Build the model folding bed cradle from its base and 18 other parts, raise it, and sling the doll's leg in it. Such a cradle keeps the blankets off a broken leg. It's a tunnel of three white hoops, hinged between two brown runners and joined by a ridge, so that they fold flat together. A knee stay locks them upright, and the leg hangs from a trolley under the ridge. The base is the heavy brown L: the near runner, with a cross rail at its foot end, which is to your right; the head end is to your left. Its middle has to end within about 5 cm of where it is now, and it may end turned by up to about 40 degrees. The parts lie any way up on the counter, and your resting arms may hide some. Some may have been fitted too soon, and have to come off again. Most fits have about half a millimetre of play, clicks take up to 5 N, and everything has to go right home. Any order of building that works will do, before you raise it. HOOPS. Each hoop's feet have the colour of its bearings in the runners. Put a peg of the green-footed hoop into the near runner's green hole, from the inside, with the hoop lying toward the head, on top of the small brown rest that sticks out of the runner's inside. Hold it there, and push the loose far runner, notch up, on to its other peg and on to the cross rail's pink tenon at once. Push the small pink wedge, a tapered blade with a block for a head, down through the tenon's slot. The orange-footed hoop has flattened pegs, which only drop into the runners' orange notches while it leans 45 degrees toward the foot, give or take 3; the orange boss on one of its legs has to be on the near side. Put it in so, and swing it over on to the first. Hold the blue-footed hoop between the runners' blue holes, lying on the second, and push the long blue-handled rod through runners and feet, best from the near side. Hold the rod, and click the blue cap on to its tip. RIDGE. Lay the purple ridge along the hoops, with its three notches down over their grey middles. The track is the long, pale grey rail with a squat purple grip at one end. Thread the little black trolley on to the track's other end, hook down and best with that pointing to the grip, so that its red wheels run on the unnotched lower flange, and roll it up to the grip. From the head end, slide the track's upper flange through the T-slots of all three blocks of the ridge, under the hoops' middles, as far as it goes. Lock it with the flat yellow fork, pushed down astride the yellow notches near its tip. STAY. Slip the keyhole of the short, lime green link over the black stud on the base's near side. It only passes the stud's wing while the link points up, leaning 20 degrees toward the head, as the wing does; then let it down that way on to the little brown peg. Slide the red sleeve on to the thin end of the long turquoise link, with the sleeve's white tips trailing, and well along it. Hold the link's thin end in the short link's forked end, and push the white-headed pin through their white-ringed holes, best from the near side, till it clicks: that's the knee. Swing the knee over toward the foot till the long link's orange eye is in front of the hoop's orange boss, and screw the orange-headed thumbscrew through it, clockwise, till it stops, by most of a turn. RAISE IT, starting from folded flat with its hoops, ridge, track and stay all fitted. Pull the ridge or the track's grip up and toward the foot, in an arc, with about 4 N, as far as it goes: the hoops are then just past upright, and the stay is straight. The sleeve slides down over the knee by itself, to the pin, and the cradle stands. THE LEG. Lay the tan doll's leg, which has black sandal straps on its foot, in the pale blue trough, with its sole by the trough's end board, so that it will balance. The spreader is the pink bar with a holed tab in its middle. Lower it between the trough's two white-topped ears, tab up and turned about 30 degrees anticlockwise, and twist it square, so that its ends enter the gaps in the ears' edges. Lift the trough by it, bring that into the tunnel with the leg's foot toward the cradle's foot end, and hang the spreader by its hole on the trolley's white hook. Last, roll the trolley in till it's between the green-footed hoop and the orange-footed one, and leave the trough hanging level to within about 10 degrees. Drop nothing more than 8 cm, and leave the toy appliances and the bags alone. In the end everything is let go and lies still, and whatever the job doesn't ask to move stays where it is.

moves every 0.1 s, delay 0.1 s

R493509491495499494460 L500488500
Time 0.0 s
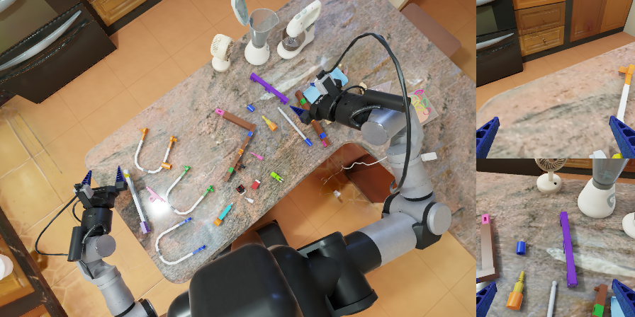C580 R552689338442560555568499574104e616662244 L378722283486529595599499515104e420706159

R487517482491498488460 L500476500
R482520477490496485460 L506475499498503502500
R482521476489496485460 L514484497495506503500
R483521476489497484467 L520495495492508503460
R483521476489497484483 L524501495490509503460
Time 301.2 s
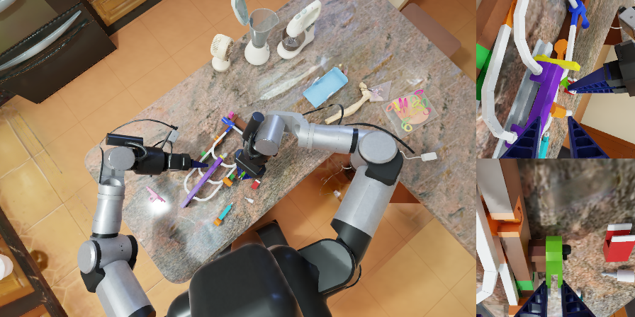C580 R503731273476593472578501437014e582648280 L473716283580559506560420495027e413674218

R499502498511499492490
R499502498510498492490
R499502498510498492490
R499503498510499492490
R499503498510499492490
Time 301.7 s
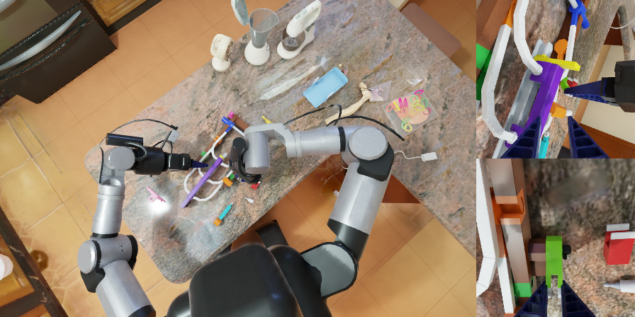C580 R502732272490599489578501438014e574645283 L473716283580559506560420495027e413674218

R499503498511499491490
R499503498511499491490
R499503499510499492490
R499503499510499492490e473506503
R500503499510499492490
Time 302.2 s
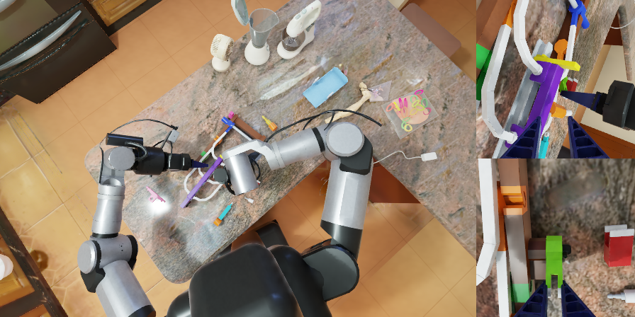C580 R502734272506599509578501438014e561644285 L473716283580559506560420495027e413674218

R500503499510499492490
R500502500506499495490
R500501500502499498490
hold
hold
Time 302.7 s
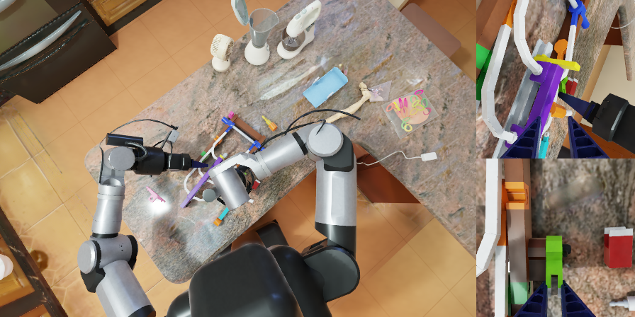C580 R502735271513598518579501439014e552646286 L473716283580559506560420495027e413674218

hold
R501500501
R502500501
R502500501500500499514
R502500501500500499508
R502500501500501499506
R502500500
R502500500
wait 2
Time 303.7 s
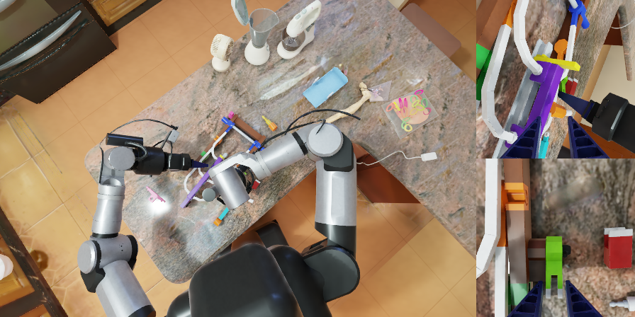C580 R502735271513597518579500439022e552646286 L473716283580559506560420495027e413674218

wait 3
R498487498
R497475495
R492469492499499503506
R492469489496499505506
R490477481492500508500
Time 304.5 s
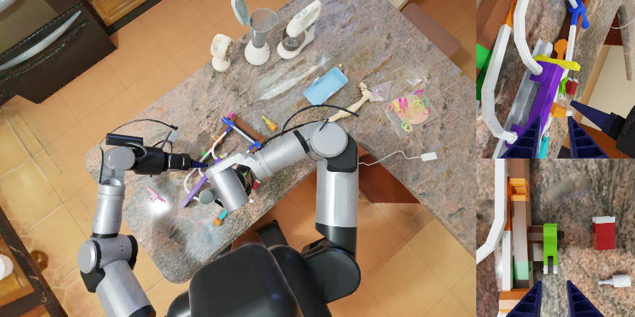C580 R501726268513598515579499438025e553642285 L473716283580559506560420495027e413674218

R488486475488500510500
R488495470486499511500
R487500470485500512500
R488504470485500511500
R490506474487500510500
